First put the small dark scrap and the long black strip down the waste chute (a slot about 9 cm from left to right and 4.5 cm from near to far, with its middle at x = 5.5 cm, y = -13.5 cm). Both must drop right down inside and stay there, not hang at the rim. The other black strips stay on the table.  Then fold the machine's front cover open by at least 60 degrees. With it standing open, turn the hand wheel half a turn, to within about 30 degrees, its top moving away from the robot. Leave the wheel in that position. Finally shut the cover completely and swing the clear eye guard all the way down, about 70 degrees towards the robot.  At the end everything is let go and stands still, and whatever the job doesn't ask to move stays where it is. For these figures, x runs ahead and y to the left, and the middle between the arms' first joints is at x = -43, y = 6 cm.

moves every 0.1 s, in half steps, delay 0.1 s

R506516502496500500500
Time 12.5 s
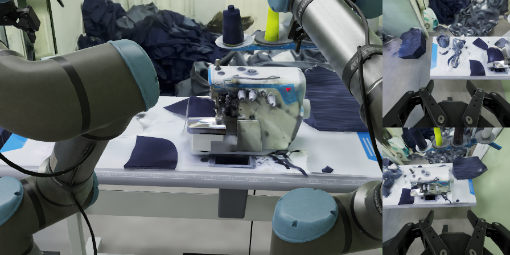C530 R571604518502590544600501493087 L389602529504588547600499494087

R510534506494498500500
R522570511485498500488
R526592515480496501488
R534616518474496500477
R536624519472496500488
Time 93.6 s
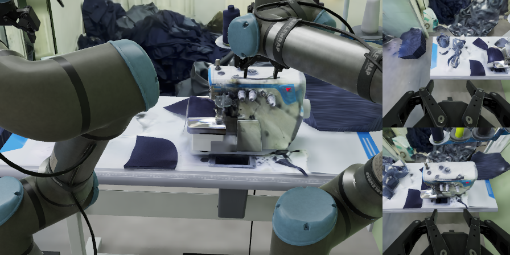C530 R542622526502587549600501494080 L389602529504588547600499494087

R516490487503500499507
R507496494
hold
hold
hold
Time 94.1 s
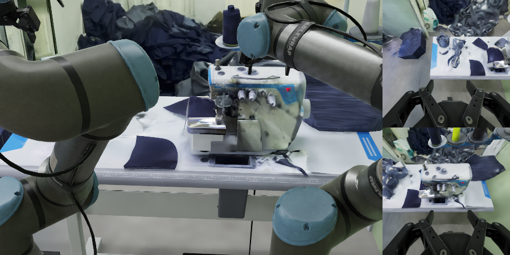C530 R544621525503587550600500494088 L389602529504588547600499494087

hold
hold
hold
hold
hold
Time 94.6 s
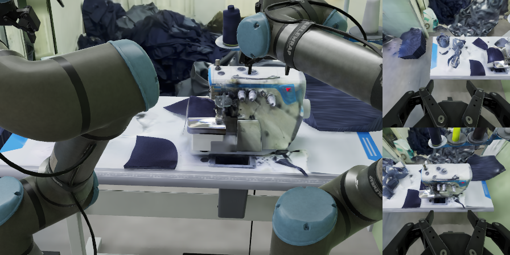C530 R544621525503587550600500494088 L389602529504588547600499494087

hold
hold
hold
hold
hold
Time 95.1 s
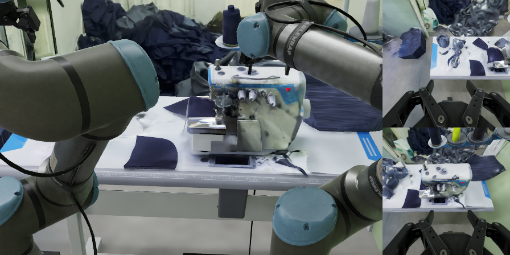C530 R544621525503587550600500494088 L389602529504588547600499494087

done
